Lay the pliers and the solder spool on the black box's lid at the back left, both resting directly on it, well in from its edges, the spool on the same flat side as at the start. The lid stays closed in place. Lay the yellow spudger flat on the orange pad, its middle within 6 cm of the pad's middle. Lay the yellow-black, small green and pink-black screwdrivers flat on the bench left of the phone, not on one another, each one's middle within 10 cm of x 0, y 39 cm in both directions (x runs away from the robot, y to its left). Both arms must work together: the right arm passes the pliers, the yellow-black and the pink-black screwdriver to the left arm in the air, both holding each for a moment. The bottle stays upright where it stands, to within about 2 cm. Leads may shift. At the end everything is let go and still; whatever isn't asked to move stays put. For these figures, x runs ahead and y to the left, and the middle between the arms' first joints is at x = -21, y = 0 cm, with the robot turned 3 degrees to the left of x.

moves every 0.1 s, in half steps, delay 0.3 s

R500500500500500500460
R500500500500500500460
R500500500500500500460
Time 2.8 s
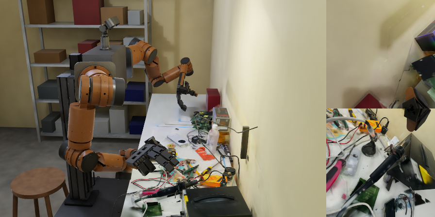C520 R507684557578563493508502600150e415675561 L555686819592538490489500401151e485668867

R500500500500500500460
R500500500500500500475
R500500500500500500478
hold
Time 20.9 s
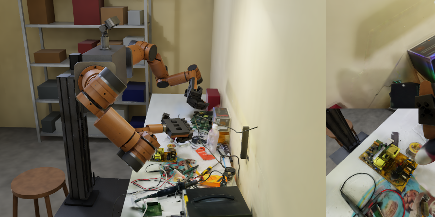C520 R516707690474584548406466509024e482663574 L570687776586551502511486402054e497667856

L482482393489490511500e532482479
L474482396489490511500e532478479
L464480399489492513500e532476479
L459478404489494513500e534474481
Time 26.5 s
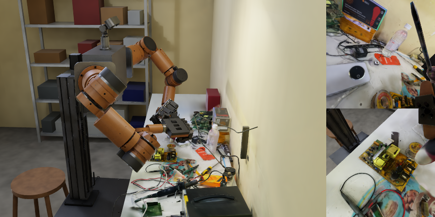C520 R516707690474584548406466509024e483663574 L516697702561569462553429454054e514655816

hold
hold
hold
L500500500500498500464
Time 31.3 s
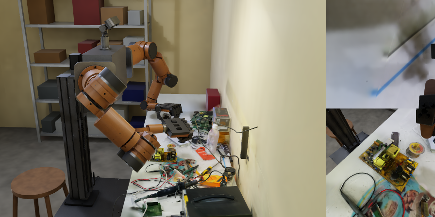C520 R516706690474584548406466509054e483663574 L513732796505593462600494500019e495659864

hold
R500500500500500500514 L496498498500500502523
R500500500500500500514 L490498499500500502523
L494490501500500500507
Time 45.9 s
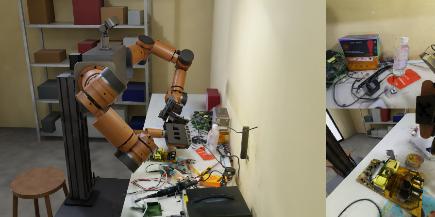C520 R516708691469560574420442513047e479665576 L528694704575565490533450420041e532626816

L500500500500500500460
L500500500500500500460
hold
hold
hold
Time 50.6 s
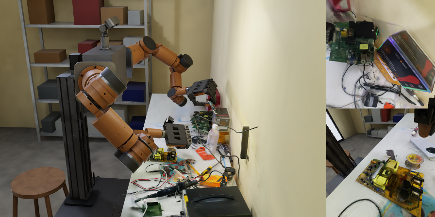C520 R516708691469560574420442513068e479665576 L581676746545588487589457514000e523641846

hold
hold
hold
L504516502501498508500e498502502
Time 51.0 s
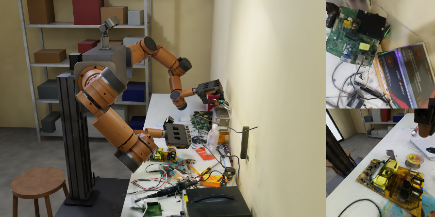C520 R516708691469560574420442513068e479665576 L592679756541589483587467537000e520646843

L511548505506496522500e494508503
L511552505506498524500e494508503
L504524502501500512500e496504502
L500504502
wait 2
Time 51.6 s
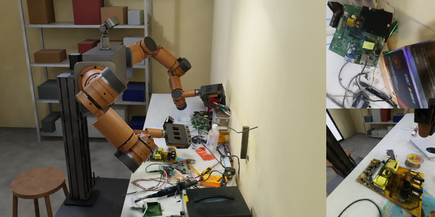C520 R516708691469560574420442513068e479665576 L593686756530594486590477538000e519647843

hold
L500500500500500500534
L500500500500500500534
L500500500500500500517
hold
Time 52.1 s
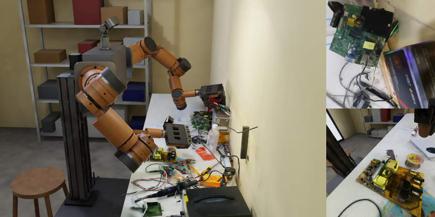C520 R516708691469560574420442513068e479665576 L593687757529595486590478538009e519647843

hold
hold
hold
hold
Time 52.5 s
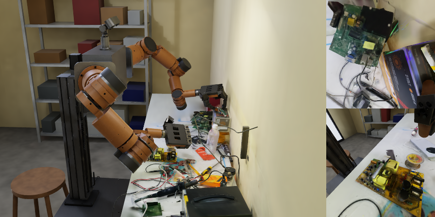C520 R516708691469560574420442513068e479665576 L593687757529595486590478538035e519647843

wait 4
L494502501501498508507
L490502501502498518507
L492500499501500514500
L492500501499500510500
L490502501499498514500
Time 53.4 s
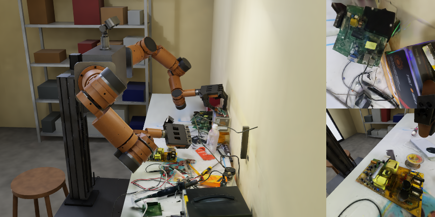C520 R516708691469560574420442513068e479665576 L592687757525596487591482538041e519647844

L494500501501500512500
L494498499
L492500501
L492500501
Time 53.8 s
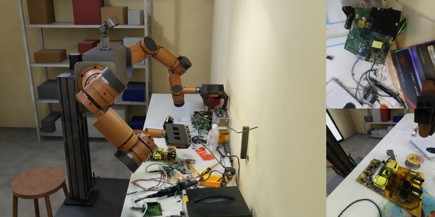C520 R516708691469560574420442513068e479665576 L590687757515598487592491539042e521645845

L494500499
L494500499
L494500501
L494502501
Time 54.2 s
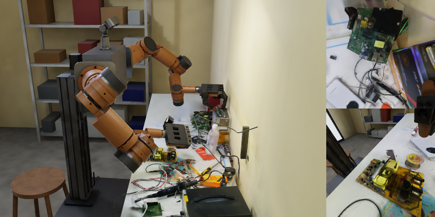C520 R516708691469560574420442513068e479665576 L589687757514598487592492538042e521645845

L494502501
L496500498
L496500498
L494500499
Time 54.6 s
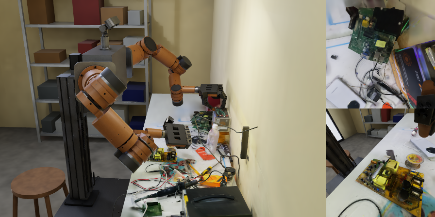C520 R516708691469560574420442513068e479665576 L588687757514598487592492538042e520645845

L494500501
L496500500
L496500500
L494500501
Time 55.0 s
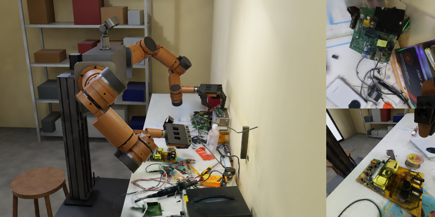C520 R516708691469560574420442513067e479665576 L587687757514598487592492538042e520645845

L494502499
L498502498
hold
hold
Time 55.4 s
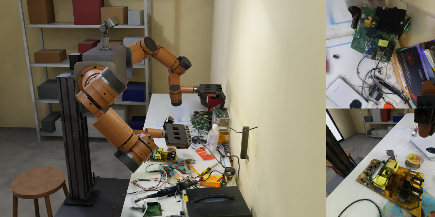C520 R516708691469560574420442513067e479665576 L586687757514598487592492538042e520645845

hold
L500472500e506492501
L500424500e517472504
L498418500e518468504
L498458498e510484501
L500490500
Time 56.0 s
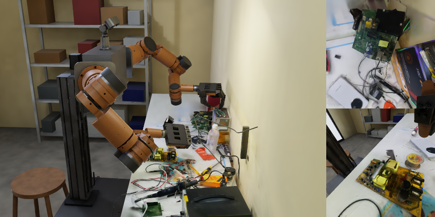C520 R516708691469560574420442513067e479665576 L585683757514598488592492538042e521644846

hold
hold
hold
R500500500500500500463
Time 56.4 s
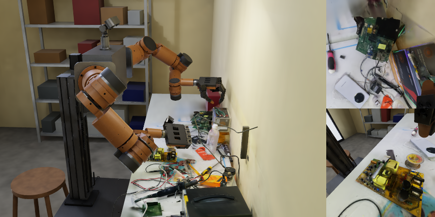C520 R516708691469560574420442513067e479665576 L585675757514598487592492538042e523641846

R500500500500500500463
hold
hold
hold
hold
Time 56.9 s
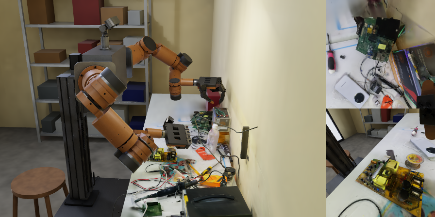C520 R516708691469560574420442513030e479665576 L585675757514598487592492538042e523641846

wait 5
R503496506495490490500e512492497
R512484521481468466500e538472494
R524484524462448439500e561450490
R533496511451440426500e569438487
R540510494449448433500e561438488
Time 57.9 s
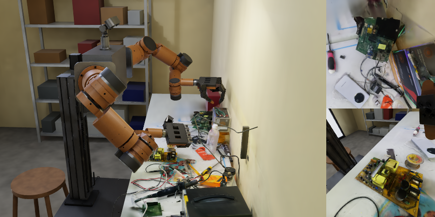C520 R516707693468565569415449509030e482663576 L585675757514598487592492538042e523641846

R535512487464470455500e539458492
R517504492486490481500e514482497
R504500498
hold
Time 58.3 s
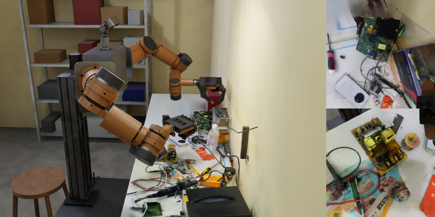C520 R522707694487594531402492483030e493653574 L585675757514598487592492538042e523641846

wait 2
R504500498500494496500e506492497
R511504491495482486500e519476490
R523516472486472477500e531456483
R535534448477466474500e536444478
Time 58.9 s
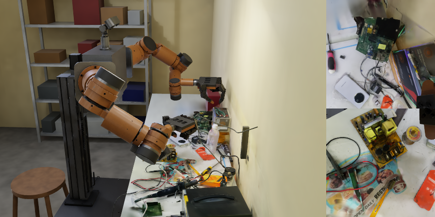C520 R523708694491596527402497479030e496650573 L585675757514598487592492538042e523641846

R547548429471468475500e534442477
R551548421472476479500e526450479
R536532440479486488500e517466484
R518512476491496495500e505486493
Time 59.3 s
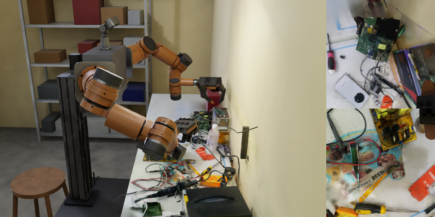C520 R528713686501599515410507458030e501642570 L585675757514598487592492538042e523641846

R506500495
hold
hold
hold
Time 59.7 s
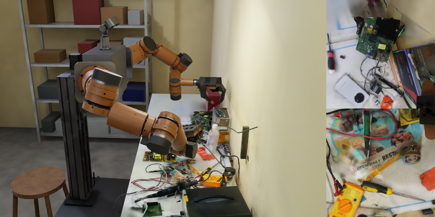C520 R534718677508600504414509449030e504635567 L585675757514598487592492538042e523641846

hold
R502516496498500500500e499504508
R509552487496502502500e496516524
R514584479494502503500e492526543
R516590474e489532549
R512572479496498498500e488530545
R505544489496496496500e491520529
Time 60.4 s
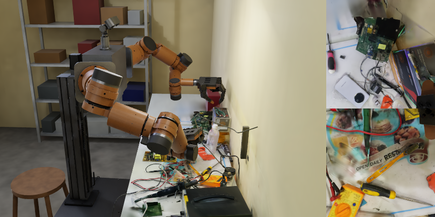C520 R536726675507600502414507450030e504637570 L585675757514598487592492538042e523641846

R502516498e495508513
hold
hold
hold
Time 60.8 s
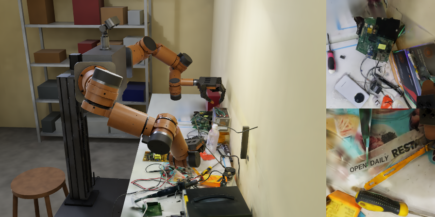C520 R538738671508600500414507449030e502642578 L585675757514598487592492538042e523641846

hold
R500500500500500500479
R500500500500500500479
hold
hold
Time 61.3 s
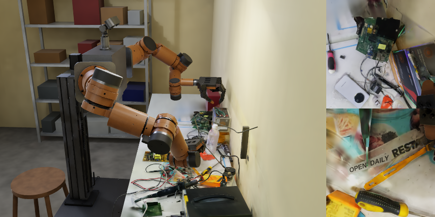C520 R538738671508600500415507449019e502642578 L585675757514598487592492538042e523641846

hold
hold
hold
hold
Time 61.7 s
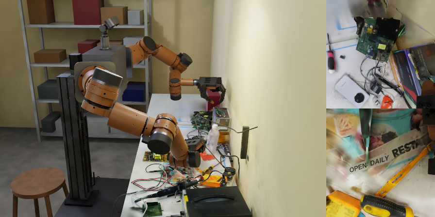C520 R538738671508600500415507448007e502642578 L585675757514598487592492538042e523641846

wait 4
R504492518506502499500e497504512
R512464563520502498500e492512547
R517422617538498494500e484516582
R509378654551492489500e472518605
R484348664555486485500e464514606
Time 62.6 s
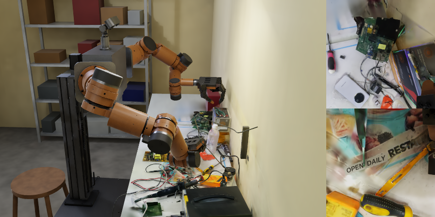C520 R539736675508600504414509450007e501643582 L585675757514598487592492538042e523641846

R462348642549482483500e464510590
R462394588533486487500e475504557
R481458534512494495500e490502521
R497494506
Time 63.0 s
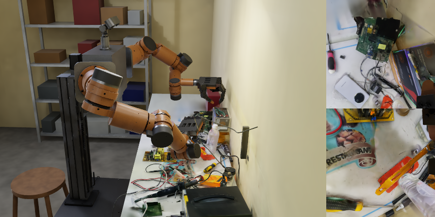C520 R539708706514590541419534453007e496646600 L585675757514598487592492538042e523641846

hold
hold
hold
hold
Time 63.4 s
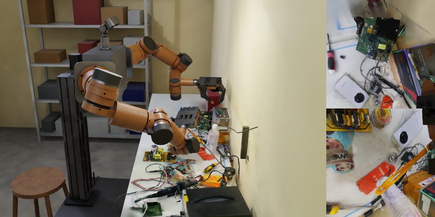C520 R535699714515585550423542453007e493647606 L585675757514598487592492538042e523641846

R502510500498500498500e496504502
R508536501488504497500e491506511
R516568502476508496500e488506519
R524586500467510493500e481508528
R530596495463512488500e477510534
R535592491460512486500e471512537
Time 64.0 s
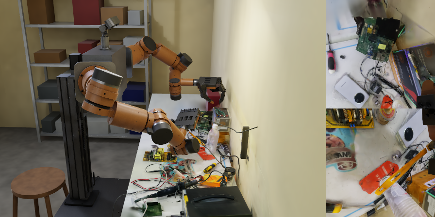C520 R537705714518588544422539452007e492648607 L585675757514598487592492538042e523641846

R535582489460510484500e473512535
R537564488464510483500e473512533
R531548491468508483500e475510529
R526530496474506484500e478508522
